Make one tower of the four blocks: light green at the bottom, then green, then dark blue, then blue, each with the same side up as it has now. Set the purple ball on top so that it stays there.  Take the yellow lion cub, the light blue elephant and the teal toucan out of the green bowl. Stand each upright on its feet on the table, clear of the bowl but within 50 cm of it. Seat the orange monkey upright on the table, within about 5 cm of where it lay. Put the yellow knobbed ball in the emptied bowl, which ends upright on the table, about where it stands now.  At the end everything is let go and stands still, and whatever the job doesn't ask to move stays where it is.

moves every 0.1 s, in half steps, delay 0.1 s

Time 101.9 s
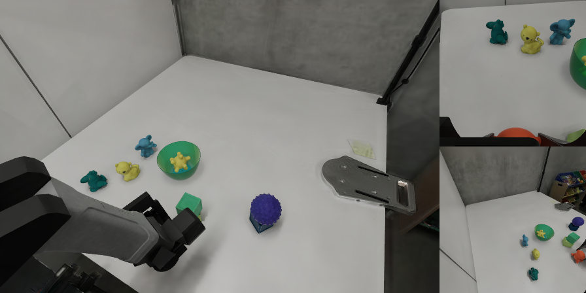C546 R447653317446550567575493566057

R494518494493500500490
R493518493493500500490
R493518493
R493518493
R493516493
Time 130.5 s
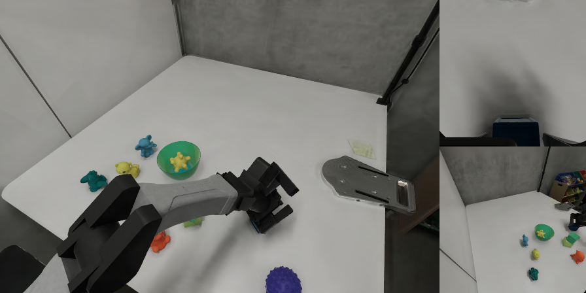C546 R528662328554581525542500409074

R496504502
R496502502
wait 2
R497500501500500500493
R499500502500500500493
R497502501500500500487
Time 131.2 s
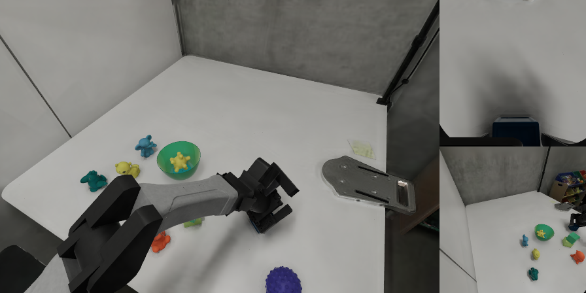C546 R528663328553581525542500409066

R497502501500500500487
R497500501500500500487
R498500499500500500487
R498502499500500500493
R498500499500500500487
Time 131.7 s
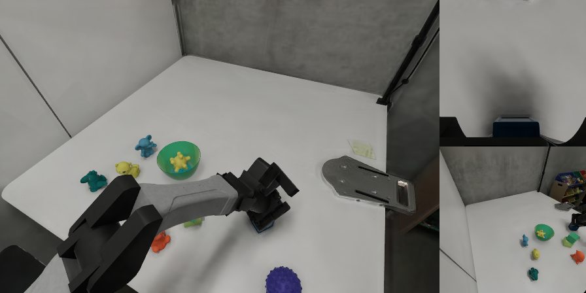C546 R528663328553581525542500409050

R498502499500500500487
R498502499500500500493
R498502499500500500487
R498500499500500500493
R497502498499500502493
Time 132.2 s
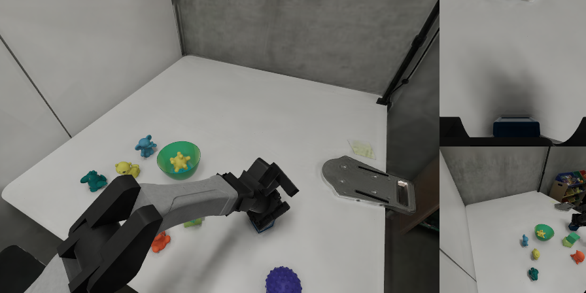C546 R528663329554581525542500409047

R494474498500500500493
R494446498
R479426498501490498490
R474406502502482497490
R461382512504474493490
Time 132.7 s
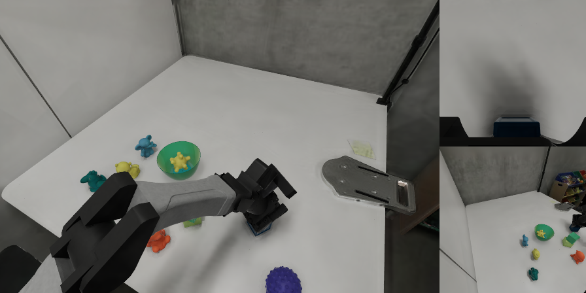C546 R524662326551583524543499410048

R451362522507468490490
R440354532511466488490
R432358536511464488490
R425372532510464490490
R424386526508464491490
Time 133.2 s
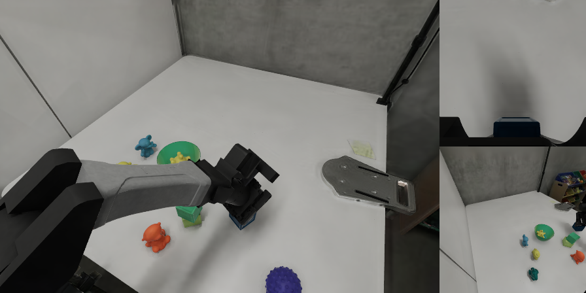C546 R510646326545583533559500419048

R424392523507464493490
R425392522508464491490
R422388522508464491490
R422386522508464491490
R423388525510464490490
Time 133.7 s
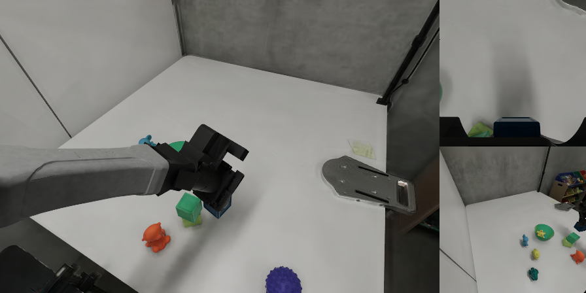C546 R493632327537582543575501434048

R421392524510464490490
R421404521508466491490
R422412519508468491490
R446458516507478493490
R469498510505486496490
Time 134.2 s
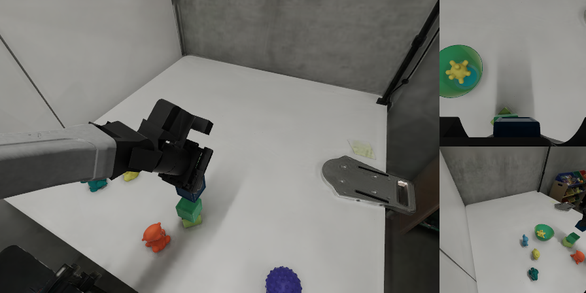C546 R478618331529580552587500451048

R488508504502494497490
R494516501498498499490
R498520506
R499528504500498500490
R496536499
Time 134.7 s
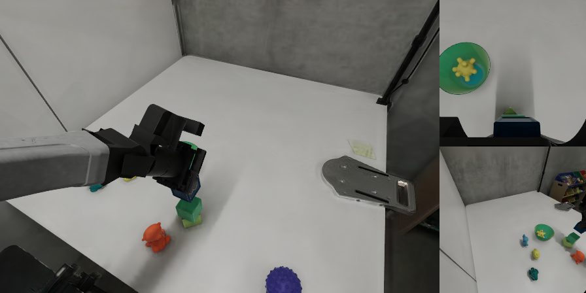C546 R475621332528579555589500454048

R496530499496498502490
R498520503
R499514504
R499514504
R498516503497498501490
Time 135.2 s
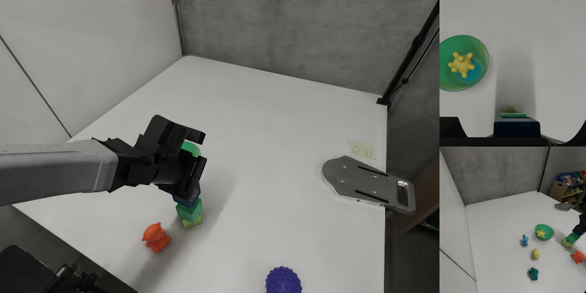C546 R475627331527580554589500454048

R498518503
R499514504
R499506504
R499502504
R499500504
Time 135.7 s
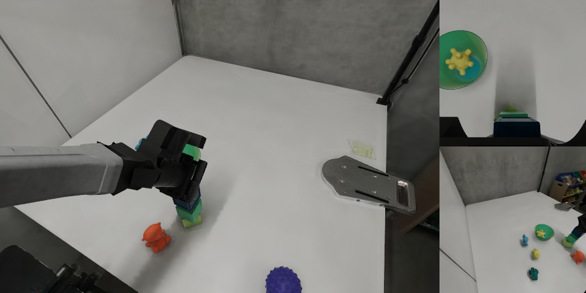C546 R475630331527581553589500455048

R498498506
R499500504
R499500504
R499498504
R499498504
R499498504
R501496503
R503496502
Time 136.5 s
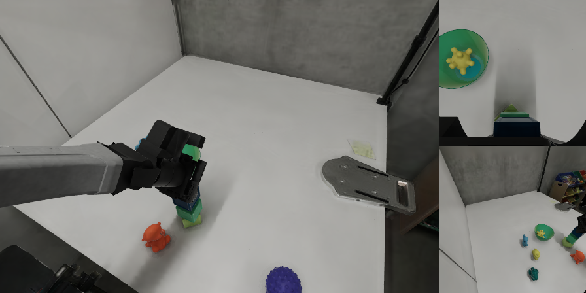C546 R474630331526581553589500455048

R503496502
R503496502
R502506504
R501512506
R499514504503500499490
R497518501
R495520497
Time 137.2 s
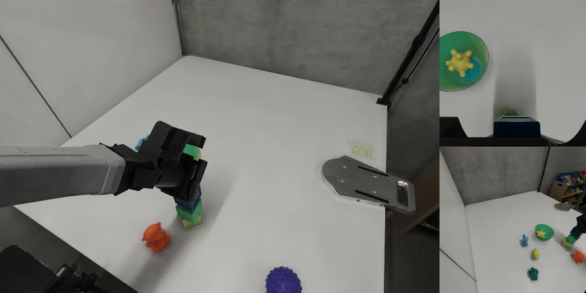C546 R475631333527579554590500456048

R491528492
R491526489
R491524489
R491522492
R493518493
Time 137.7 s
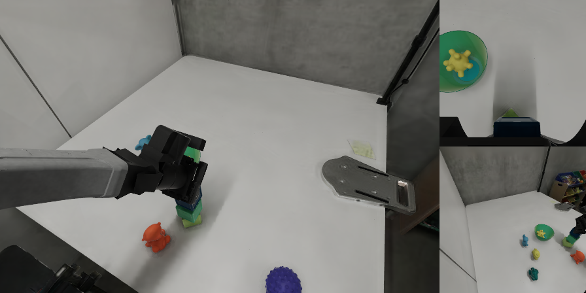C546 R475634333528579555590499456048

R491516492
R491512492
R493510493
R493510493
R493508496
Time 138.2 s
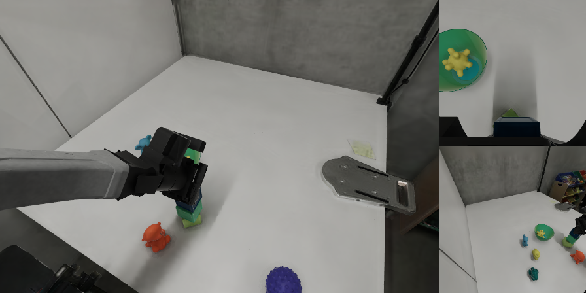C546 R475635332527579554590500456048

R495506497
R497502498
hold
hold
hold
R499500502500500500526
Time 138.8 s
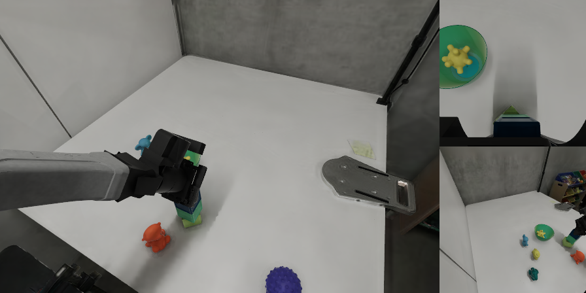C546 R474636332527580554590500456048

R499500502500500500526
R500500500500500500518
hold
hold
hold
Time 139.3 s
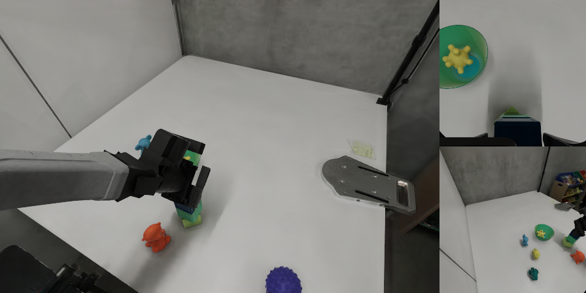C546 R474636332527580554590500456074

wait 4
R503466499504500498500
R504434498509500494500
R500410490509500494500
R499388487510500492500
R507392476510500492500
R514408466507498493500
R530438445502498494500
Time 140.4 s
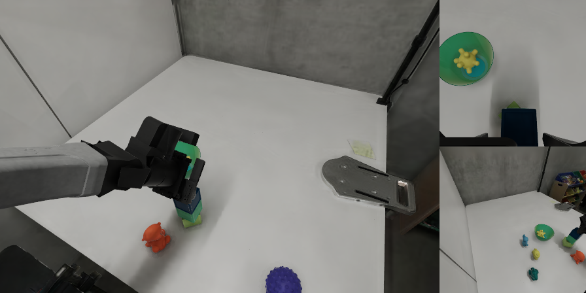C546 R472624329526580555590501456074

R544460428499498494500
R548478422499496494500
R548488419496492495500
R544490424496490495500
R545490427497490493500
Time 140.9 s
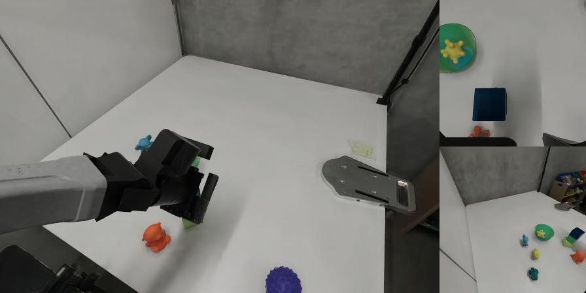C546 R480623315526581552589500455074

R544492428499490494500
R545496427496490495500
R544502428496488495500
R543510430495488497500
R538522429493488500500
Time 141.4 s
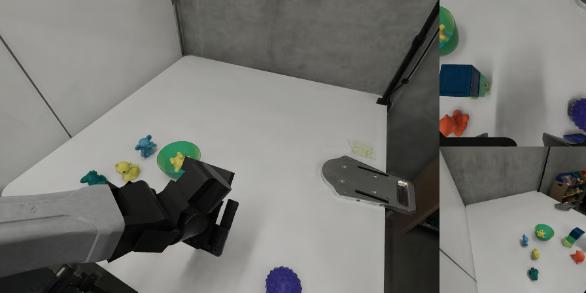C546 R489625300525583550590499457074

R537534428492490504500
R541534429493490503500
R549526432494490501500
R556514434495490497500
R564506437497488493500
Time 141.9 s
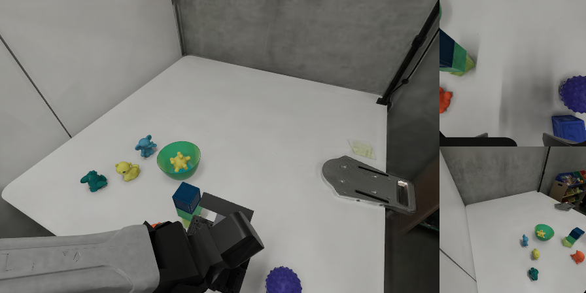C546 R494634284517587546591504459074

R567502437498488492500
R568504435498488492500
R566508434497490491500
R566510434497490491500
R564512437496490492500
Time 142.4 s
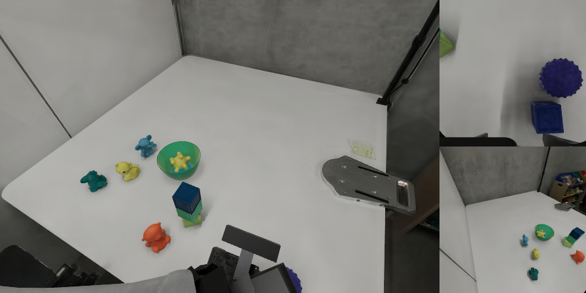C546 R503639271515588544592504461074

R561512442497490493500
R553506454498490492500
R546508468498492492500
R541508479498492492500
R537510484500494493500
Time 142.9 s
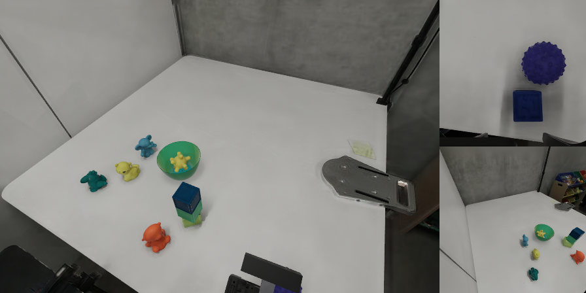C546 R510644261514589543593503464074

R534508485499496494500
R533500486500498493500
R532496492500498493500
R528496497500498493500
R529500500500500493500
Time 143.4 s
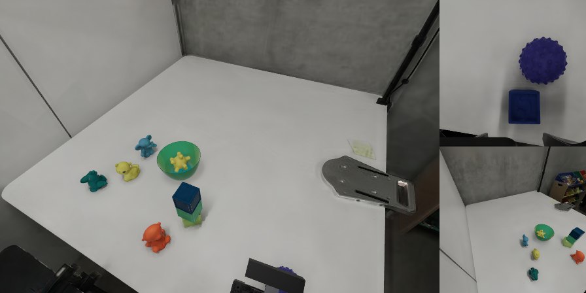C546 R512648260512590543594504466074

R528502502500500493500
R527502504500500493500
R523498501500500493500
R522492500500500493500
R520490499
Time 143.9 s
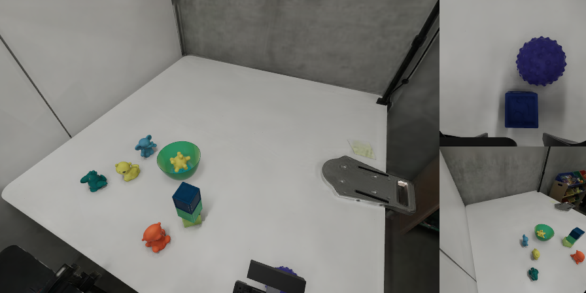C546 R513650260513589543594502466074

R518490498
R518490498
R518490498
R517490500
R513492499
R507496500
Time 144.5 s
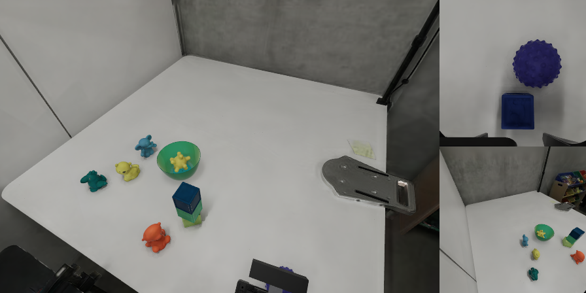C546 R515649261515589543594501466074

R503498499
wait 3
R505510503
R510518510
R512536515
R507548522
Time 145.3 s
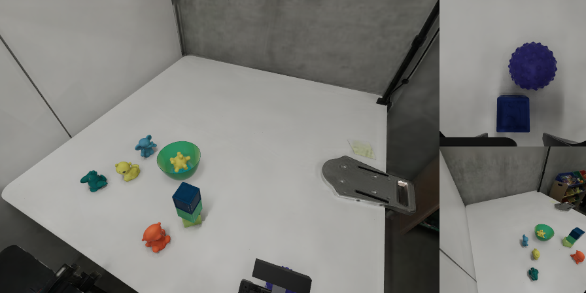C546 R517651261516589544594499466074

R503550528
R501548527
R502538523
R503532517
R503524514
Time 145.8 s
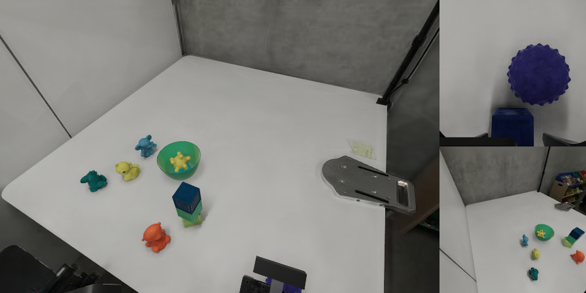C546 R519660266516589544594500467074

R501518513
R499510509499504502493
R498506506499504502493
R499504504499502502487
R498504503499502502487
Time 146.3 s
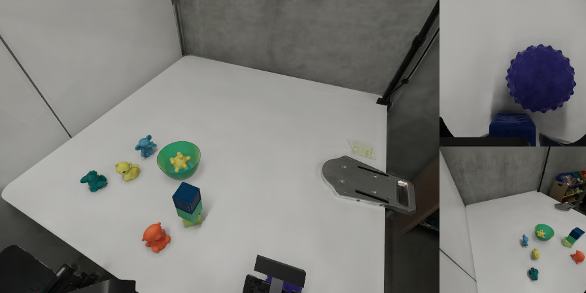C546 R519663267516589544594500466062

R498504503499502502487
R496502502499502502487
R496502502499502502493
R496502502499500502487
R496502502499500502493
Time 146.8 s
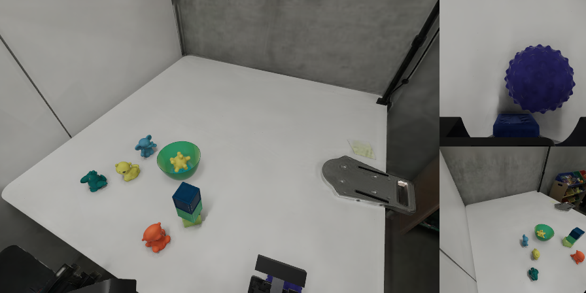C546 R519663267516589543594500465045

R496502502499500502493
R509466504500498493493
R520430509502498487490
R517406511503498488490
R514382512503500488490
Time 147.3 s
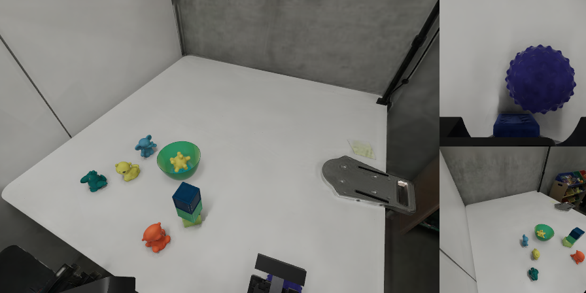C546 R519662267515589542594500465045

R514356515505502486490
R511342519505502486490
R504332527505502486490
R500324532506504485490
R493322536506504485490
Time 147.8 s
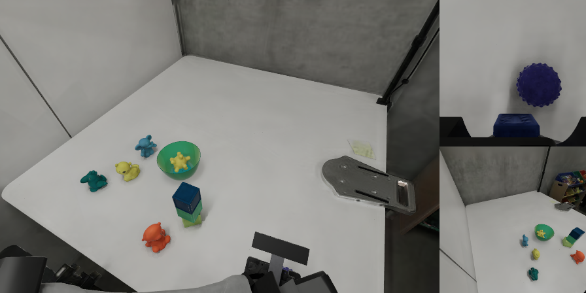C546 R516641271514590542594501466045

R489324538506506485490
R482328541505506486490
R476332542506506487490
R471336546506506487490
R467338548506506487490
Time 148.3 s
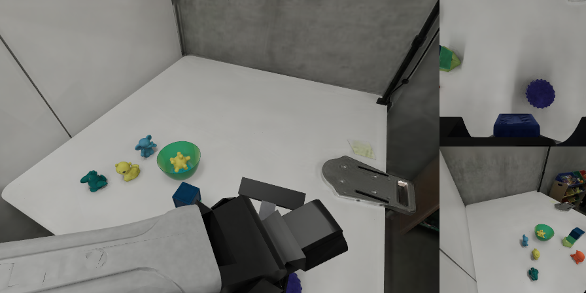C546 R510613280516589542594500465045

R461344554508508488490
R456350557508508488490
R454366558507508490490
R452380560506508492490
R454402558506510494490
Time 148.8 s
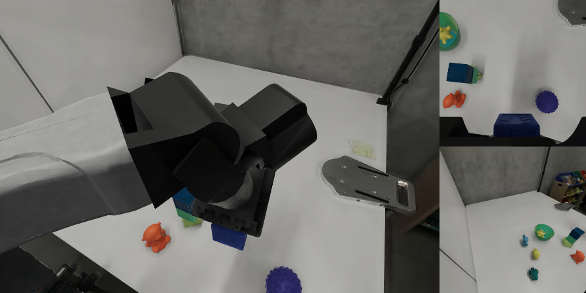C546 R501590293517589543594499465044

R456424557505510496490
R472456534503510499490
R473478537501508503490
R468492544498508506490
R460500555499508504490
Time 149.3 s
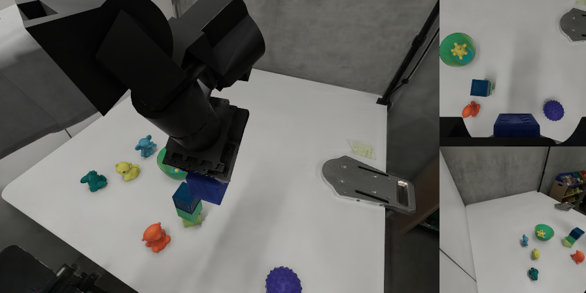C546 R493578305519588544593498463044

R453500562501508503490
R456512557501508503490
R460526552499510502490
R465546544498510503490
R462562535496510507490
